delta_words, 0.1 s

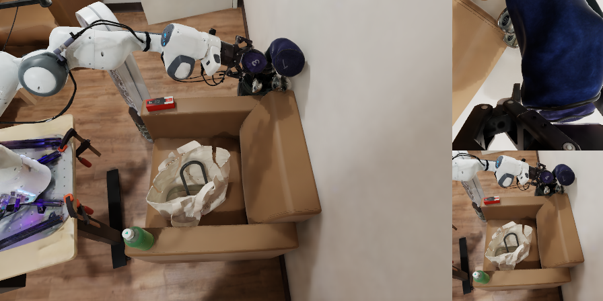R 103 707 732, 84 51 19, 31 -73 61, 76. Camera 1054, 0 89 45, 100 0 0

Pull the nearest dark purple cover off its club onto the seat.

R left 30 up 23 near 16 tipnear 1 ccw 1 tipright 1 close 39
